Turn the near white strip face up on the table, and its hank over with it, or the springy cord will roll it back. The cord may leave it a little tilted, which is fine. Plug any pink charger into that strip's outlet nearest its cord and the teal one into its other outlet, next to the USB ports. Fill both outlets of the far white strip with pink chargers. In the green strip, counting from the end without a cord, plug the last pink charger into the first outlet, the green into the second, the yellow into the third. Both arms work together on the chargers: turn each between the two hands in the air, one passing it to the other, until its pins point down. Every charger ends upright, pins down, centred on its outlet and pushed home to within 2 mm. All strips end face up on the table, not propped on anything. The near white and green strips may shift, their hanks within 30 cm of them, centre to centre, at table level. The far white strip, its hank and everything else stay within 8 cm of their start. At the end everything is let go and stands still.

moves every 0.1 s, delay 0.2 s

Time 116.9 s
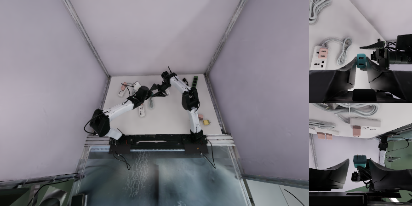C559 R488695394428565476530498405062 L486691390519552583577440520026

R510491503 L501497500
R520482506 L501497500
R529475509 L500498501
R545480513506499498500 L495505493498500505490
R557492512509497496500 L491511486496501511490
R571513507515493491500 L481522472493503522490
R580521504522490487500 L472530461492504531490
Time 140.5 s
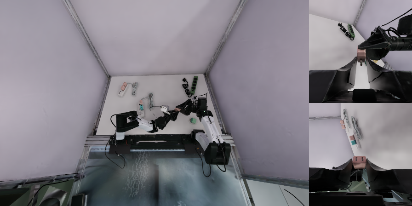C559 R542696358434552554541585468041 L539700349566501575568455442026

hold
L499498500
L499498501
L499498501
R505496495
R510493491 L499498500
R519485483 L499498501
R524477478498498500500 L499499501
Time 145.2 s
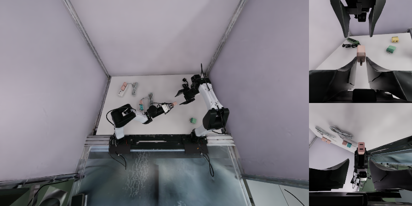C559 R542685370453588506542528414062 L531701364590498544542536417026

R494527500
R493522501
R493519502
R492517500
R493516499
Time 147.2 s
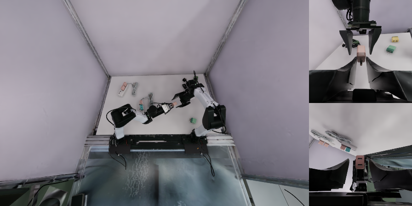C559 R537699371452588506541528413062 L531701364590498544542536417026

R500499499500500500460
R500499500500500500460
R500499500501500500485
R500499500501500500485
R500499500500500500485
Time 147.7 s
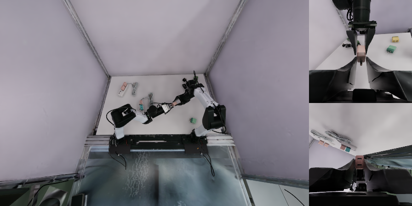C559 R537699371452588505541528413026 L530701364589498545542536417026

L500500500500500500523
L501500500500500500523
L500500500500500500520
hold
hold
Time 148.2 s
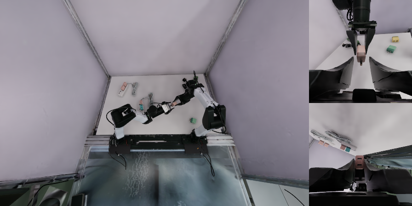C559 R537699371452588505541528413026 L530701364589498545542536417047

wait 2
L495501498
L490502495
L479502490
L470498486
R504501513506498498490 L459486487502500496500
R509503527511496495490 L451477490503500494500
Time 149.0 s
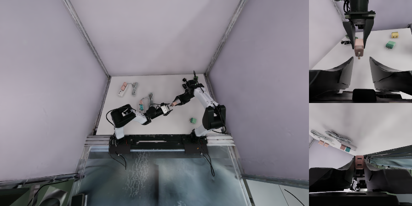C559 R537699371452588505541528413026 L526706362589504545541535416048

R518506550520493491490 L443474497504500494500
R525509569527490486490 L439475499504501494500
R535512585532488482490 L448481498503502496500
R541513591535488478490 L460487495502503497500
R547510594536488475490 L480493493501504499500
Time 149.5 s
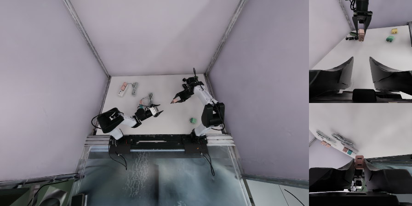C559 R540699381457589515548536420026 L505702360588501547544535417048

R551508595536488473490 L493501493499504501500
R556505595535489471490 L499505496499504502500
R559502595534490469490 L500506497498502502500
R564499592532492467490 L499505499
R567496591532493466490 L499505500
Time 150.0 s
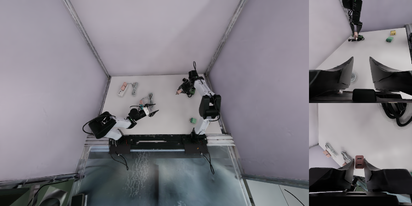C559 R554703410476587542567547442026 L498698359589497545543536417048

R572492588530495464490 L499503500
R576489586529497463490 L499502500
R581485582528500461490
R584481578527502460490
R583480570524504461490
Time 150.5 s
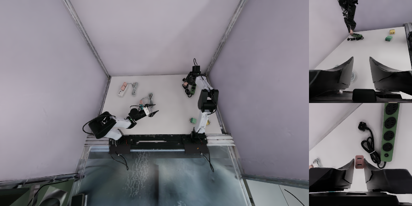C559 R574705437499576565585534461026 L498700358590499545542535416048

R580480564522505463490 L499498500
R564486551518505471490
R550492541514504479490
R535495530510503486490
R526494525509503490490
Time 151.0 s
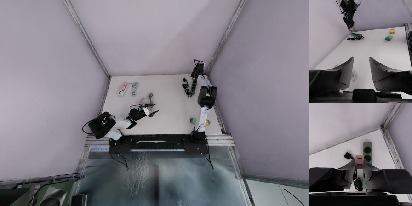C559 R596706457524557578593510465026 L497700358589499545542535416048

R520491519508503492490
R518489515508503494490
R516488513507503494490
R516488512507503495490
R516489512507503495490
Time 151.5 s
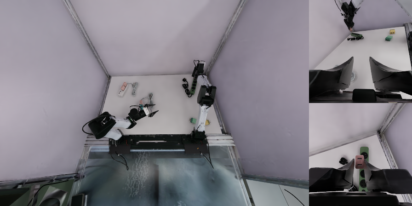C559 R600708461527554580594505465026 L497700358589499545542535416048

R516491511507503495490
R514492509506503496490
R511493507505502497490
R506493505503501498490
R501494503
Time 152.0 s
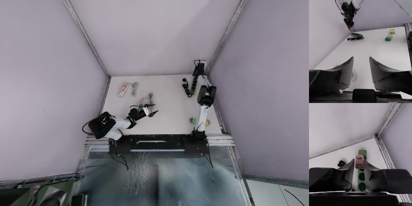C559 R603707463530550581593503463026 L497700358589499545542535416048

R498497501
R497501500
R497502499
R497502498
R497502498
